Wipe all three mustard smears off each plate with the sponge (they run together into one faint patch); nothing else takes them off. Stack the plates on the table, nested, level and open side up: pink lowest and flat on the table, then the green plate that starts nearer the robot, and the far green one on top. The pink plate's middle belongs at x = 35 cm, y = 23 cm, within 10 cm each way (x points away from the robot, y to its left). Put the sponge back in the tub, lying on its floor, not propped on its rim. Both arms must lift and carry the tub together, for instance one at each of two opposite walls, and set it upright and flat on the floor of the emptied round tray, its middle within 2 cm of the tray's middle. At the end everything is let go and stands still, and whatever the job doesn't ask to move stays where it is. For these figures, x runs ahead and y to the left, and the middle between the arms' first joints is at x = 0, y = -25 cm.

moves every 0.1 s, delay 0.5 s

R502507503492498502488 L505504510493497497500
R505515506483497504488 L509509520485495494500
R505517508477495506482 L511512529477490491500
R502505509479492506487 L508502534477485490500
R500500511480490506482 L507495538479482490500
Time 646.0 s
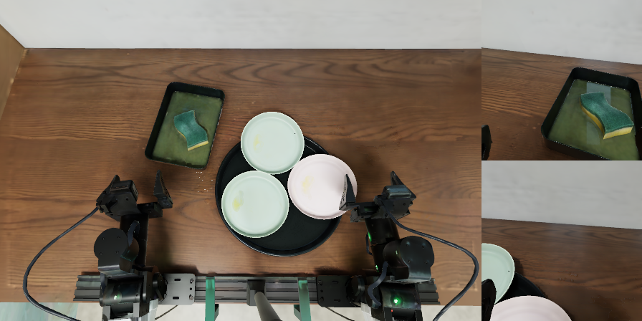C570 R574651300497507600599490503096 L442654299491514599599493510095

R500501512480489506487 L508495539479481489500
R500501513481489505482 L510497539480481488495
R502501514481489505487 L513496541481482487495
R504501516482490504482 L516497542480483486500
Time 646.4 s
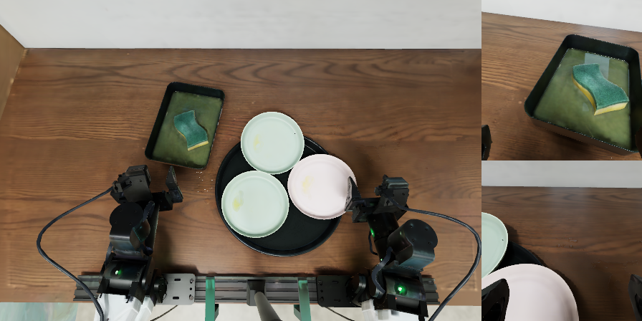C570 R578663301497535594600498504073 L449663306492542590599491513095

R506501517482490504487 L518497544481484486500
R507502518483491503483 L522499545481485485500
R508502519484491503488 L523502544480485485500
R507496517492494501494 L524504545479485485495
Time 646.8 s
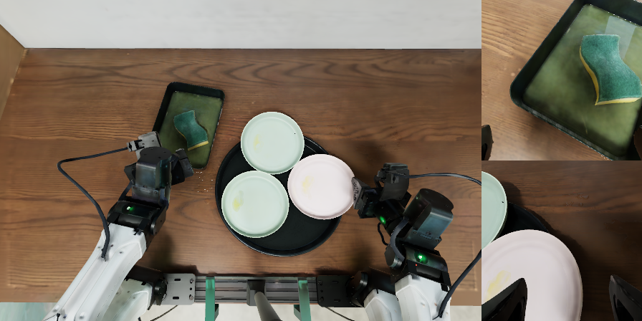C570 R578670302485562577599511510049 L452668316482572567594492533091

R506491514500496500500 L524506546479485485495
R504487511505497499500 L522507544481486485500
R504488510505498499500 L522507541483487486500
R503488510504498499500 L516503529491491490500
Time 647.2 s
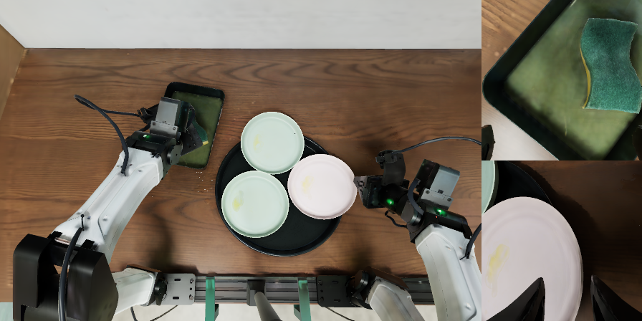C570 R579677303475581553597523512026 L457671327482591538587497549091

R503488510504498500500 L511500519499494493500
R502491508504499500500 L505497508501497496500
R500495504 L502496507502498498500
R500498502 L501496506
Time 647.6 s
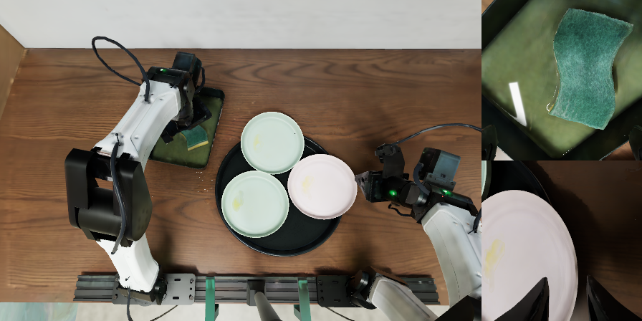C570 R580678304473583549596523513025 L463675339490599507579504561087

R500498502 L500497506
R501498502 L500498505
R501498502 L500500502
R501499502
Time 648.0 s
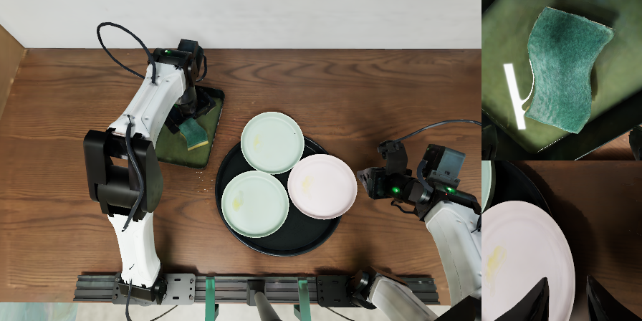C570 R581675306473581551596523515025 L466676342494600504577502564087

hold
hold
hold
hold
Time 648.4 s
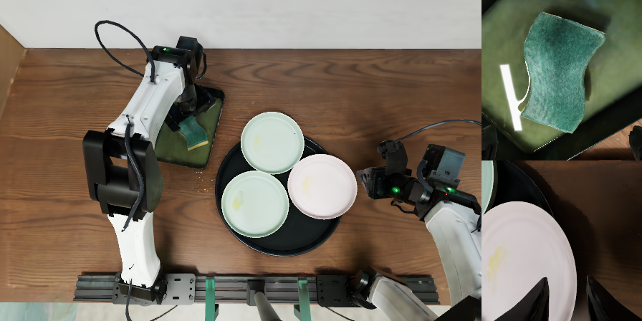C570 R581675307473581552596523515025 L466674344495600506576500565087

hold
R500510501 L496512503
R500519501501500501500 L492523505
R498521496 L492523503
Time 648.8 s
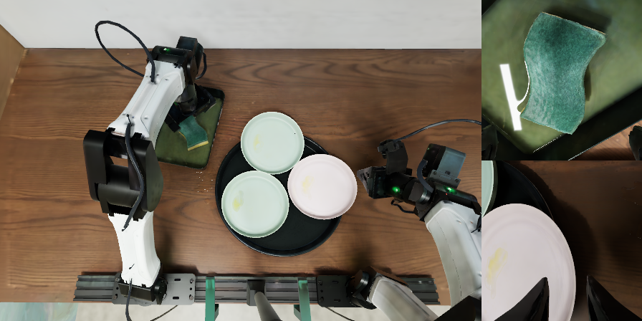C570 R581675307473581552596523515025 L466675344495600506576500565087

R493529488495500503500 L492527496496502500500
R492529488496499503500 L495527496497503500500
R492530488495500503500 L496528496498503500500
R491529487495500503500 L496526495497503501500
R491525487495500503500 L497522494497502501500
R491523487494500503500 L498519495498502500500
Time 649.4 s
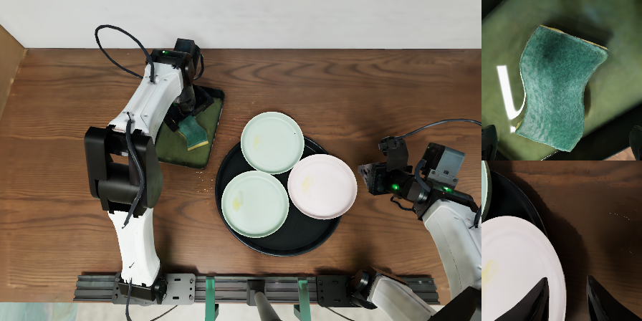C570 R582676310474578557597520516025 L464679346495600507575499567087

R491522487494500503500 L498518494
R491521487495500503500 L498517493498502501500
R490521487495500503500 L498517493497502501500
R490521487494500503500 L499517493497502501500
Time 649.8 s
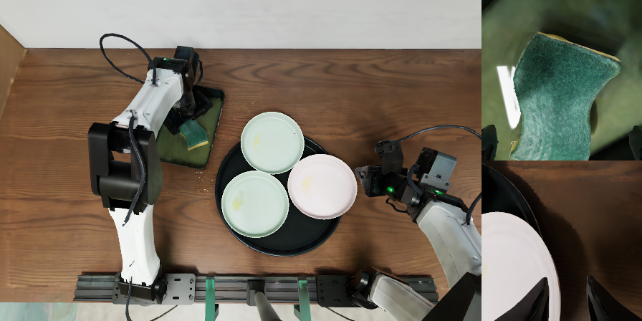C570 R582681311474578558597519517025 L463686347496600507575499566087

R490519487494500503500 L499515494498502501500
R490517487494500503500 L499512494
R490515487495500503500 L499509494
R490515488495500503500 L499508494
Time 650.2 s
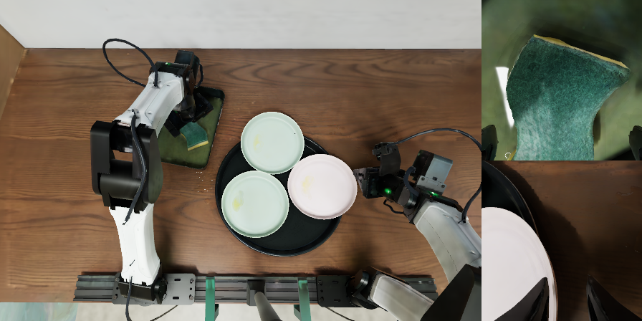C570 R582684310474577558597519517025 L463689347496600507575499566087

R490514487494500503500 L499508494
R490514488494500503492 L499508494498502501492
R493511490495500502492 L499506495498502501492
R496507493497500501486 L499503497499501500484
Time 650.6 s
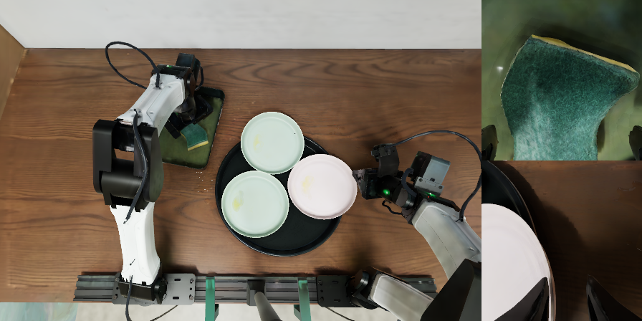C570 R582685310474578558597520517025 L463691347496600506575499566087

R498504496498500500488 L499502499500501500484
R499502498499500500491 L500501499500501500484
R501501498499500500495 L500499500500500500484
R501501498 L500499500500500500484
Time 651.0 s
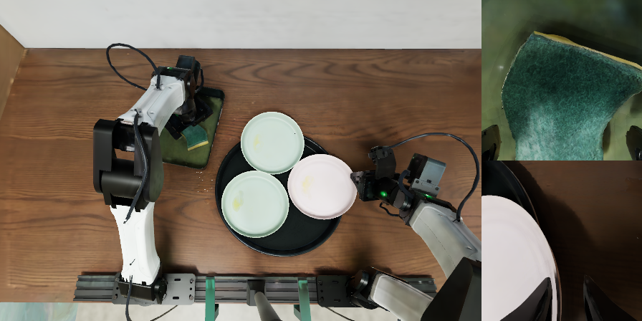C570 R580688308473579555596522516018 L463692346496600505576500565080

L500499500500500500484
L500499500500500500484
L500499500500500500492
L500499500500500500492
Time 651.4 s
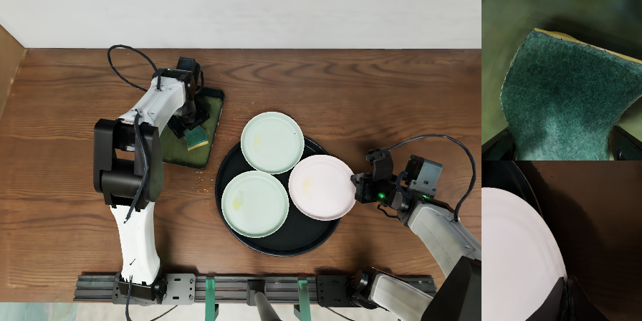C570 R579688308472579554596523516003 L463693345496600505576500564055

L500499500500500500492
hold
hold
hold
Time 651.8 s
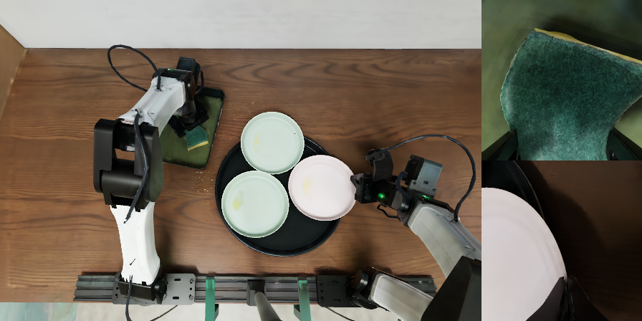C570 R579688307472579554596523516003 L463693345496600505576500564053

R503491500 L500487500
R506481499 L500474500
R506462503501500502497 L500453503
R506445511504500504497 L501434511505500499490
R487443522509500503497 L489429511508495499490
R467450525511499504497 L476431506509490498490
R446467519508500505497 L456450496508483498490
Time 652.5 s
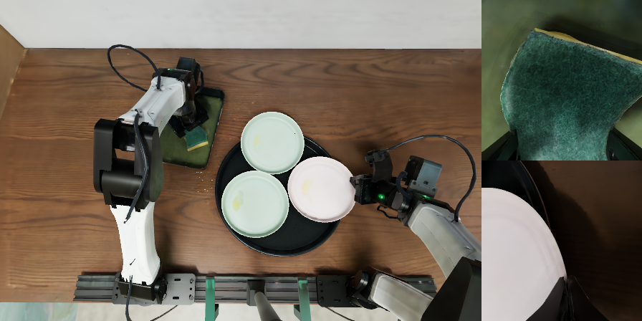C570 R578689304470582549595526515003 L462692343495600501576504564053

R439476516505503505497 L445465492508479498490
R436483514504506504497 L441478485505476498490
R437491509501508504497 L443486480503475498490
R438495507499509504497 L445489481503475498490
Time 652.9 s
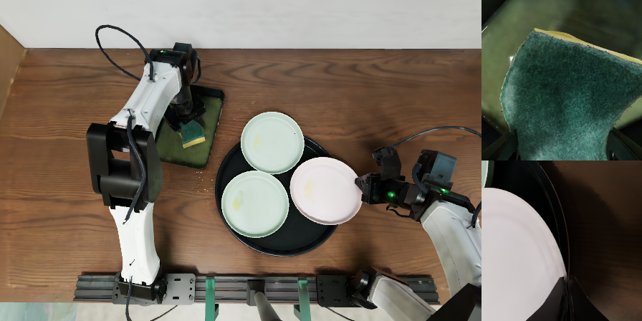C570 R574678304467582547594529516003 L459677342494600497575506566053

R440496508499510504497 L446488481504475498490
R439496511500510504497 L445487482505475498490
R437489516503510504497 L445487482504476498490
R434482520505510505497 L445487482504476499490
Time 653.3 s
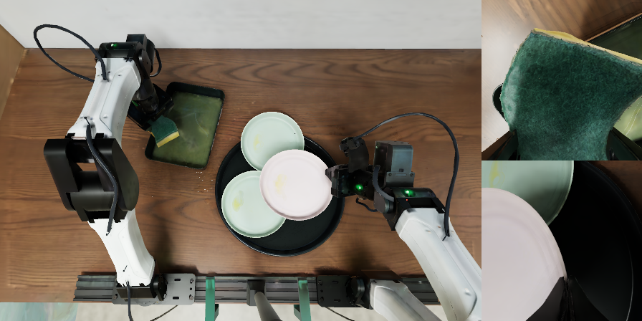C570 R551673307463579548593529524003 L439671337495600498557505582053

R432479521506510505497 L445487482504476499490
R431480521505509506497 L445487483503475499490
R429481520505508506497 L443487484503475499490
R427480519506508507497 L441490487503475500490
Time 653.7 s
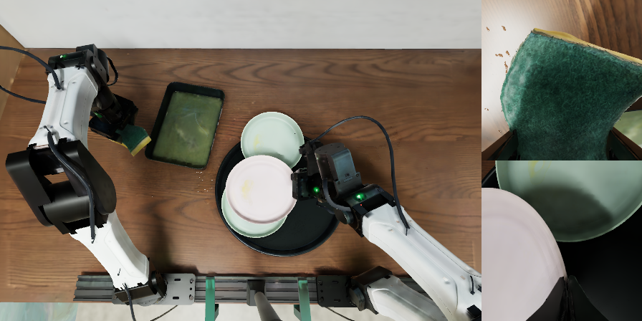C570 R530678305464582544593529523003 L419671329498600496533505594053

R425480518506507507497 L441496486502476499490
R425480517506506508497 L450497489502479499490
R426481516505506507497 L458496492502483499490
R426483514504505507497 L477495498502489500490
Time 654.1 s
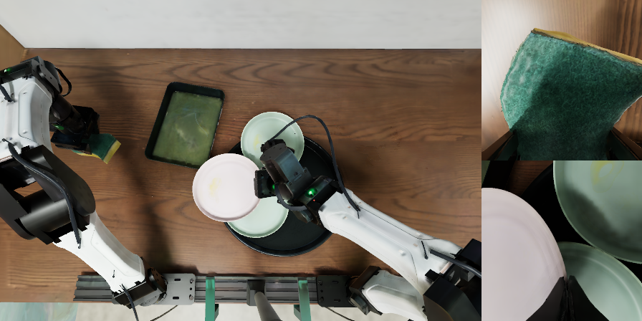C570 R509678307465582545594528521003 L399668321500600496507504600053

R424483513504505507497 L490495504503494501490
R424483512504504507497 L498495505503497501490
R424484511504504507497 L499495506503498501490
R426488511504504508497 L499495506502498501490
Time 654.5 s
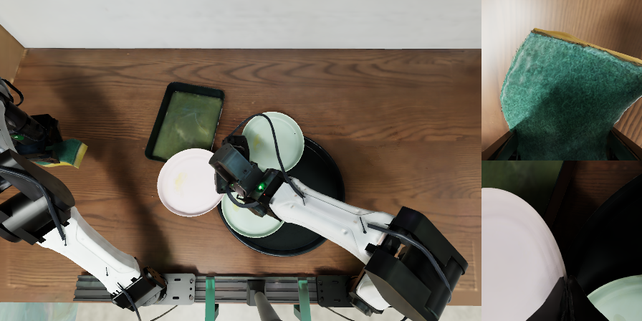C570 R486678310465581547594528521003 L381668314502600495483506598053

R428493510504504508497 L500495505502498500490
R434500508504504507497 L499495506502498501490
R437504507503504507497 L500498503
R446507506503503506497
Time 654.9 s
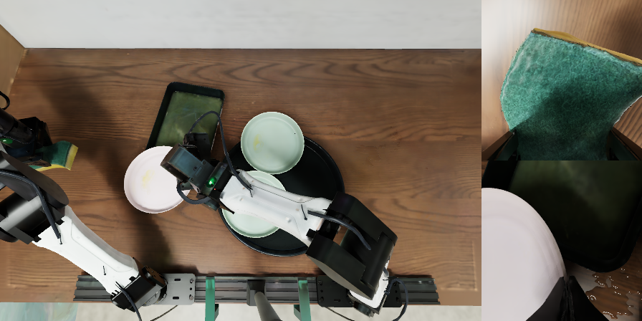C570 R463678312466581547594528521003 L379669314503600495480505598053

R453507506503503507497
R469499505503503507497
R481490504503503507497
R487483503503503506497
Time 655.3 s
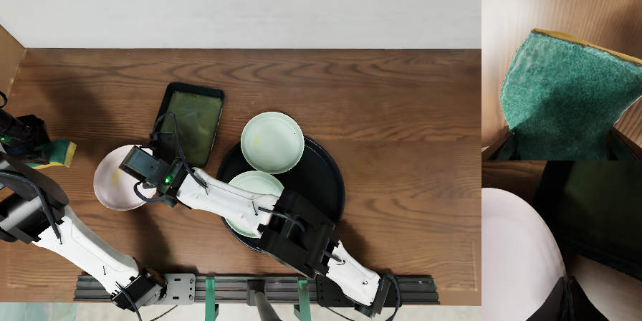C570 R443683313465581548594528521003 L378667315502600497478503597053

R487480504504503507497
R487482503504502507497
R488486502503502506497
R491488501502501505497
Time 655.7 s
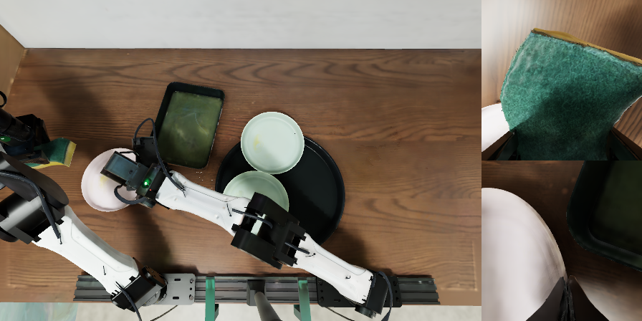C570 R435690314465581548594528520003 L378667315502600497477503597053

R493491501502501503497
R497496501
R498498501
hold
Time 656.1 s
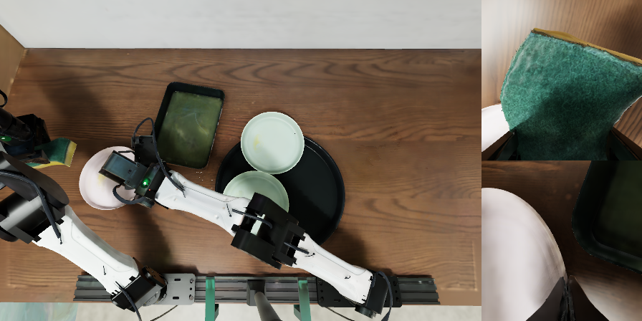C570 R433688314464579550593530519003 L378667315502600497477503597053

R501504499
R501504499
R501502499
hold
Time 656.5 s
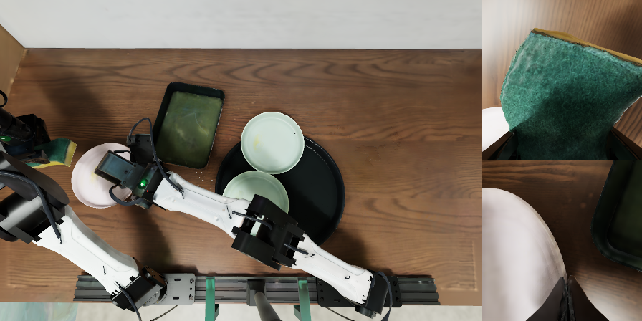C570 R431684315462576552592533519003 L378667315502600497477503597053

hold
hold
R500507500 L511500498500503500490
R500514500499500501497 L522500495500505500490
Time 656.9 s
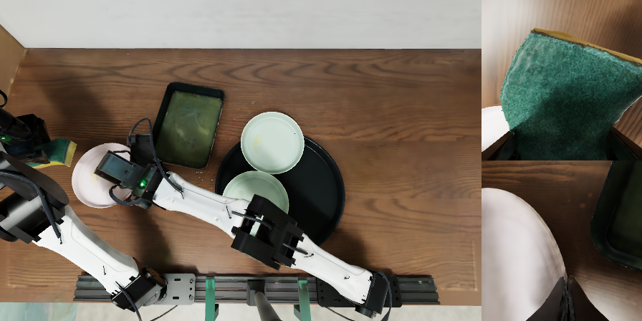C570 R431685315462577552593533519003 L378667315502600497477503597053

R500521500 L542499489500509499490
R504529498 L554491486502512501490
R506532497498500498497 L559488485504513502490
R506531497498500497497 L559492485504513502490
R506524497498500497497 L547509486502511501490
R506518498498500498497 L536523487501508500490
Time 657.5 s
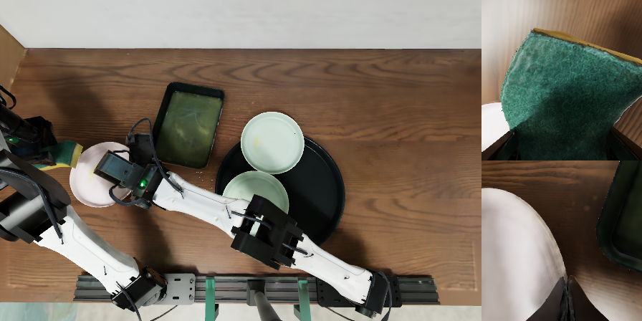C570 R430685315460575553592535519003 L385671314504600494481507598053

R505513498 L521530489500504500490
R505512498 L512529490
R505510498 L505516493
R505511498 L503506494
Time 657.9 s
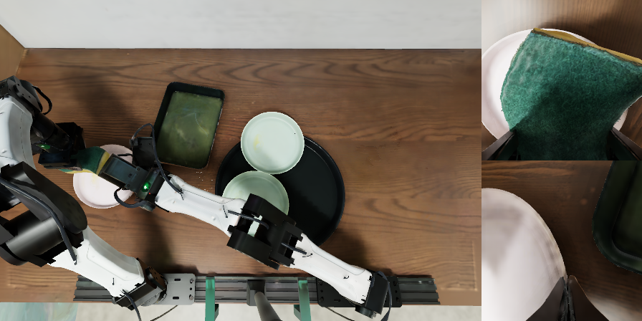C570 R430691315461575552592535519003 L404670311501600497496504600053

R504508498 L503501495
R501503499 L502500496
L502500496
L502500496
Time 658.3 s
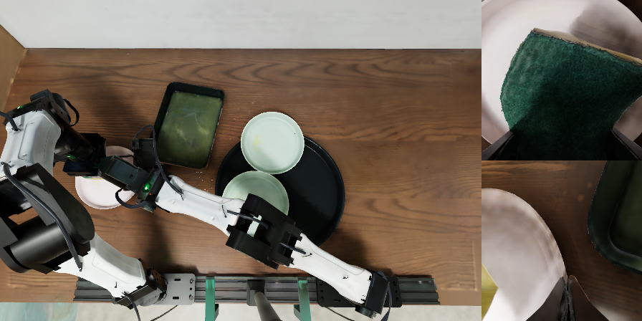C570 R430692315461576552592535519003 L409680309502600496500504600053

L502498496
L501496498
L500496500
hold
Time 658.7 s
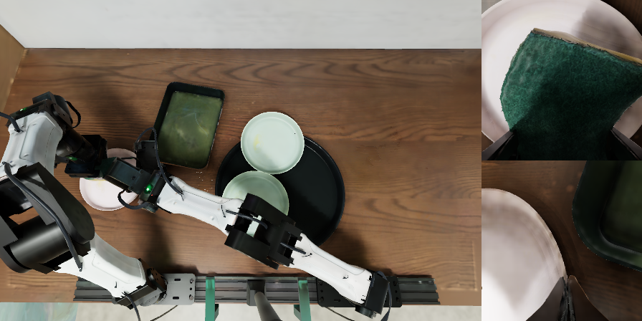C570 R431695315462577552592533518003 L409680309502600496500504600053

hold
hold
hold
L499511500
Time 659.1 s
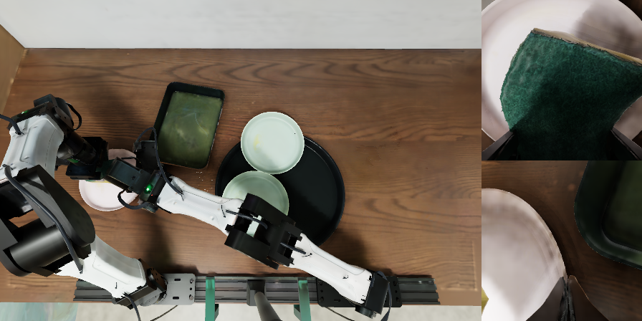C570 R431695314461577551592534519003 L409680308501600496500504600053

L499521500
L500529498
L500534497497501498490
L501534496496501498490
L502532494496501497490
L500522492496496498490
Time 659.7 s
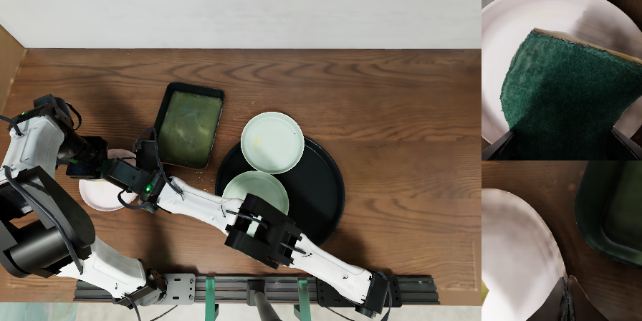C570 R431695314461577551592534519003 L409682309500600499500501600053

L497515491497492498490
L496511487497485498490
L497509483497479498490
L499507482497479498490
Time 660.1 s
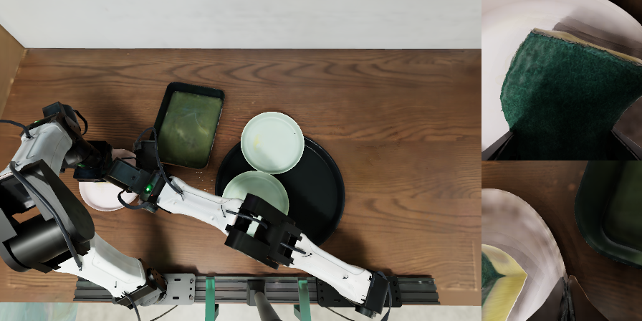C570 R431695314461577551592534519003 L409690309500600500500500600053

L502506482497480498490
L505506489498490498490
L506506495498499498490
L505506502498510498490
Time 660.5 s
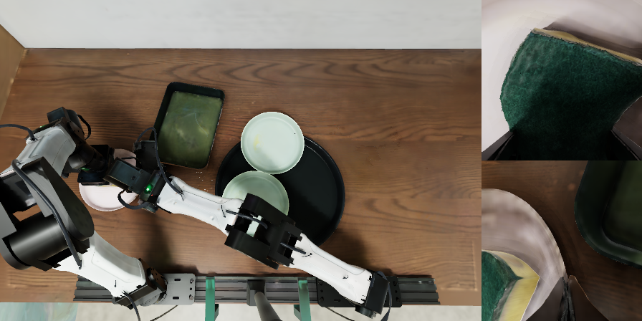C570 R431695314461577551592534519003 L409692307500600499491501600053

L503505507498517498490
L501505510498520498490
L497505512498520498490
L494506506498510498490
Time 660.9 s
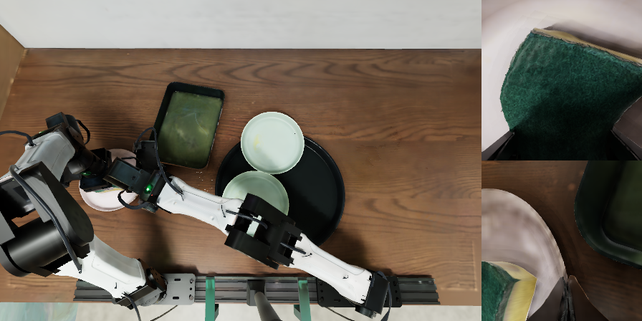C570 R431695314461577551592534519003 L409692305500600499479501598053

L494506501498501498490
L495506493498490498490
L496506489498483498490
L498506486498480498490
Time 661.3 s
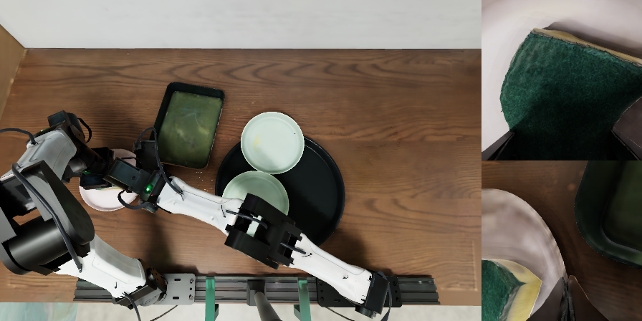C570 R431695314461577551592534519003 L409692307500600499492501600053

L502506484497481498490
L503505490497491498490
L502505497497500498490
L501504500498506498490
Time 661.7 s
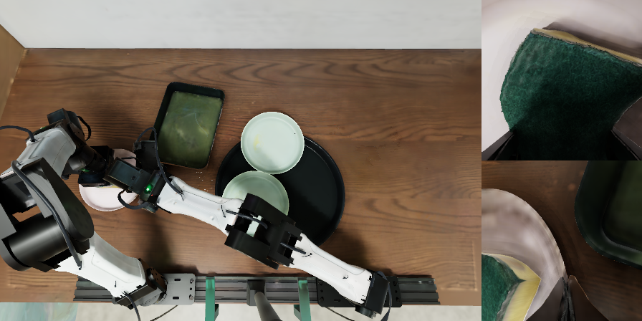C570 R431695314461577551592534519003 L409692307500600499490501600053

L500504502498509498490
L500504502498508498490
L500504502498506498490
L499504502498504499490
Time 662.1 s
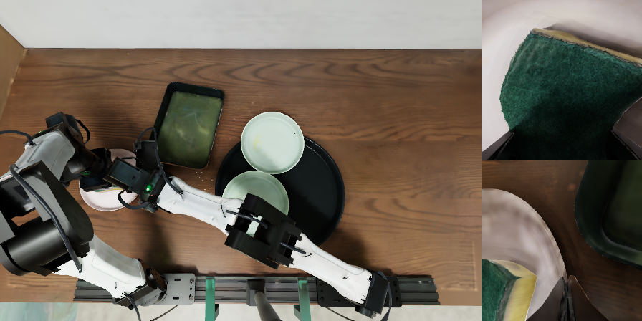C570 R431695314461577551592534519003 L409692305500600499479501598053

L499504502498503499490
L500504502499502499490
L500504501
L501503500
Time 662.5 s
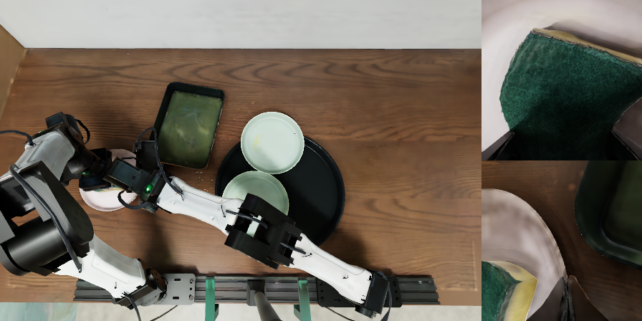C570 R431695314461577551592534519003 L409692305500600499484501599053

L501503499
L501502499
L501502499
L501502499
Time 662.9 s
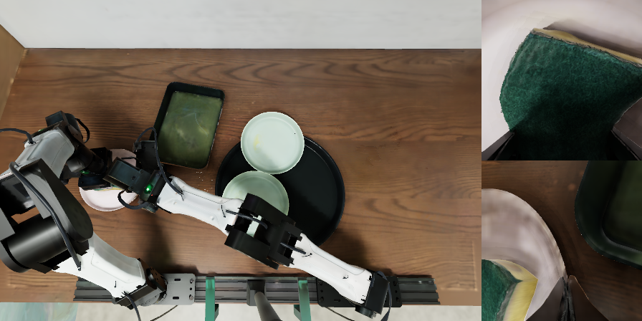C570 R431695314461577551592534519003 L409693306501600498486502599053

L501502499
L501501498
L501501498
L501501498
L500501498
L501501498
R500499500500500500514 L501501498
R500499501500500500511 L501501498
R499497501500500501520 L501501498
R498496501501500501512 L501501499
R498490501501499502508 L501502499
R498484501 L501502499499500501490
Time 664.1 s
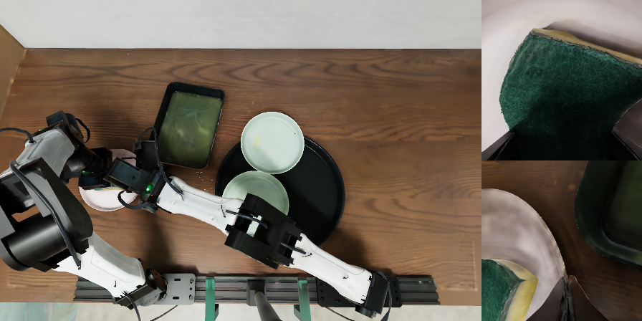C570 R431695314461577551592534519006 L409693306501600498487502599053

R500476500501500502500 L501502498
R500467499 L501502498
R501456498501500503500 L501502498
R501449499502499504500 L501502498
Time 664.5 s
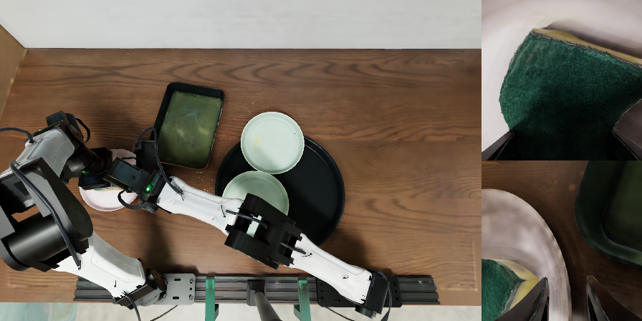C570 R431694315461576551592534519026 L409693306501600498487502599053

R505443502502500505500 L501499499
R510442503502500504500 L500496499
R521448501501499503500 L500493501
R532456500 L499489502
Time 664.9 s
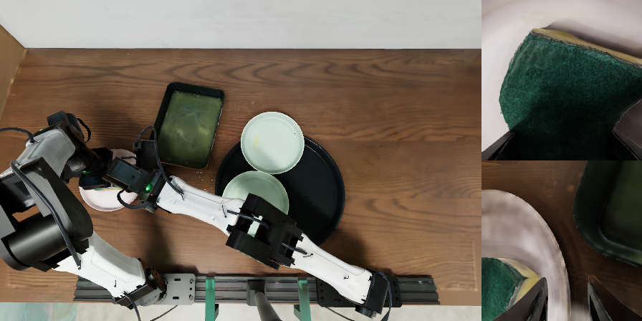C570 R432692314463578551593533518027 L409693306501600497487503599053

R543472499 L498483503
R546482498 L496478505
R551492493500499499500 L494465509504500502490
R554498491 L492453513506500503490
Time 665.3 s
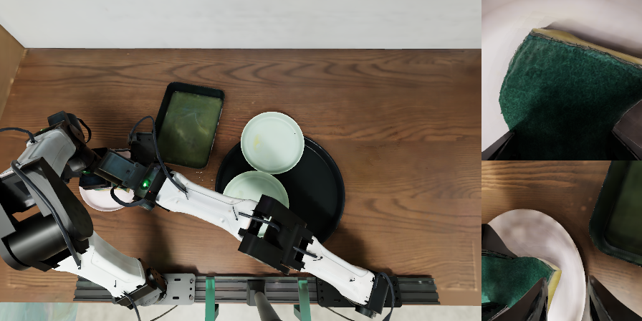C570 R434676313459575552591536519027 L409693306500600497487503599053

R558499490 L483436519508499505490
R560498489500499499500 L475424523510499506490
R561498489 L455434529512497506490
R560498489 L439451530511495506490
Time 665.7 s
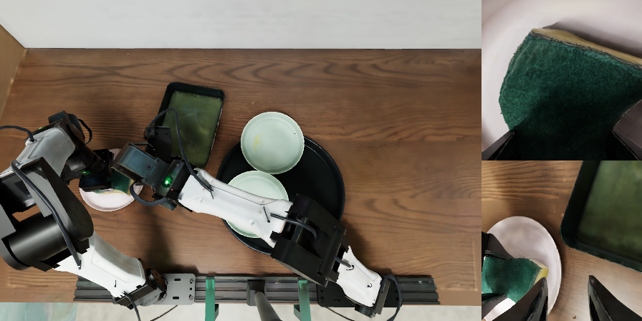C570 R449670312459575552591537517027 L411691302504599490487510599053

R561500489500498498500 L429469527508495504490
R561502488 L430482523505496502490
R560502488 L441484520505497503490
R559503488500497499500 L449481518506498504490
